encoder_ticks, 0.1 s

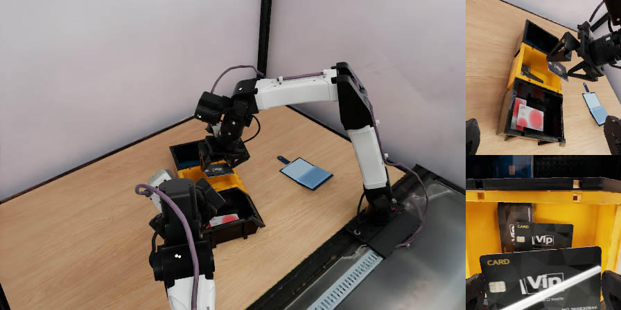R joints 38 115 99 -58 2 57, 360 -32 122, 24 15 -96, -31 -92 -22, 85. L joints -27 32 35 -29 8 -35, 211 163 237, 73 -54 -41, -26 -78 56, 92. Camera -245 431 796, 58 -50 -64, -65 -76 0
2482,3355,3179,1386,2067,2699,85,1737,2410,2452,1723,2139,1645,92

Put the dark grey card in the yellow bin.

2486,3413,3171,1446,2087,2728,81,1794,2376,2472,1700,2206,1696,92
